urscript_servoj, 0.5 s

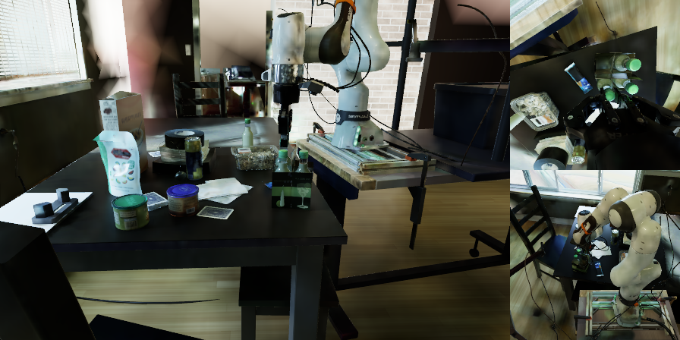R joints 15 1 22 -149 -1 150 64, 356 263 177, 1 0 -100, 42 91 1, 26. Camera 649 1162 402, -21 -93 -32, -98 22 0
servoj([0.2556, 0.0164, 0.3788, -2.5980, -0.0236, 2.6153, 1.1097])
rq_move(179)

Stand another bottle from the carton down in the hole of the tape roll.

servoj([0.2816, -0.2540, 0.3535, -2.5237, 0.1102, 2.2772, 0.9945])
rq_move(255)
